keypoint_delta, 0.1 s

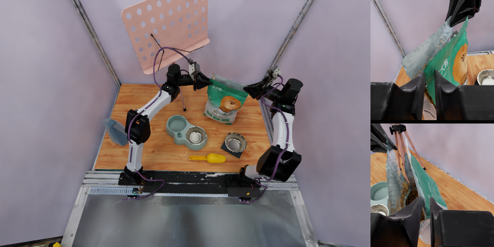R 312 588 565, -71 4 70, 71 4 71, 10. L 124 589 609, 99 -10 4, 6 18 -98, 14. Camera 941, -1 86 51, 100 1 0

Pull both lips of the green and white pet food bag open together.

R500502499505501506494502495 L500500500500499507500501494
